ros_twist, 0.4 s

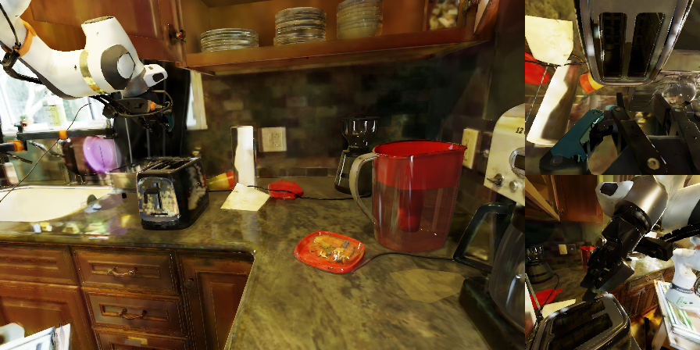R 421 499 289, 39 42 -82, -73 68 -1, 41. Camera 233 -397 372, 51 82 -27, 84 -54 -5

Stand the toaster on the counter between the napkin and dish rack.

twist: {linear: {x: -0.002, y: -0.001, z: -0.005}, angular: {x: -0.01, y: 0.01, z: 0.00}}
gripper: {position: 0.042}
